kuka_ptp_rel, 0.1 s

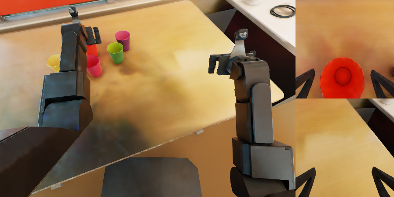R joints -11 10 -2 -106 -3 2 60, 604 -271 134, 84 -8 -54, -1 -99 14, 99. L joints 40 -6 6 59 0 6 -54, 771 325 92, 69 18 -70, 26 -97 0, 99. Torso joints 100. Base. Camera 217 25 508, 49 0 -87, 1 -100 0

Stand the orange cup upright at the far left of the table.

L: PTP_REL {A1 -0.01, A2 0.00, A3 0.01, A4 -0.46, A5 0.01, A6 0.00, A7 0.18}
